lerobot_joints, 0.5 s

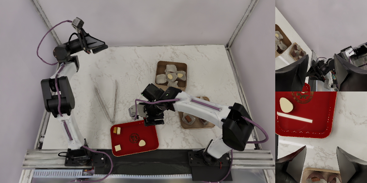R joints 53 91 69 -50 -16 -49, 176 -28 113, -5 41 -91, 97 25 6, 61. L joints 8 119 88 83 78 -113, 443 194 353, 26 -95 18, -50 3 87, 51. Camera -160 11 969, 49 3 -87, 1 -100 -3
{"right_j1.pos": 53.2, "right_j2.pos": 90.8, "right_j3.pos": 68.8, "right_j4.pos": -50.2, "right_j5.pos": -15.5, "right_j6.pos": -49.0, "right_grip.pos": 70, "left_j1.pos": 7.8, "left_j2.pos": 119.2, "left_j3.pos": 88.4, "left_j4.pos": 83.4, "left_j5.pos": 77.9, "left_j6.pos": -113.5, "left_grip.pos": 59}

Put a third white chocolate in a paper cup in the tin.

{"right_j1.pos": 73.7, "right_j2.pos": 93.6, "right_j3.pos": 60.9, "right_j4.pos": -34.2, "right_j5.pos": -10.1, "right_j6.pos": -32.5, "right_grip.pos": 74, "left_j1.pos": 7.8, "left_j2.pos": 119.2, "left_j3.pos": 88.4, "left_j4.pos": 83.4, "left_j5.pos": 77.9, "left_j6.pos": -113.5, "left_grip.pos": 60}
